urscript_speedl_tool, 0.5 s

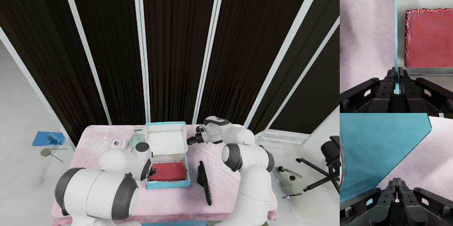R 125 1079 758, -89 45 -3, 25 54 80, 2. L -123 1067 492, -1 100 0, 100 1 5, 5. Camera 1165, 2 71 70, 100 -2 0

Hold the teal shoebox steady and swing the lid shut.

speedl(in_tool([0.063, -0.064, -0.055, 0.00, 0.00, 0.00]), a=5) # right
rq_move(254) # right
speedl(in_tool([-0.001, 0.000, 0.000, 0.00, 0.00, 0.00]), a=5) # left
rq_move(255) # left
